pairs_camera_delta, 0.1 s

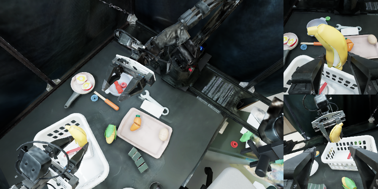R -84 -5 445, -62 72 -31, -75 -44 49, 59. L -184 141 459, 47 -53 70, 85 48 -21, 35. Camera 707, 0 -39 -92

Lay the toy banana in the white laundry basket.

R: position x=+11 y=-7 z=+12 rotation rx=+1.1 ry=+0.9 rz=-0.4 grip=+1 | L: position x=-11 y=+20 z=-1 rotation rx=-10.7 ry=-2.4 rz=-4.5 grip=-11
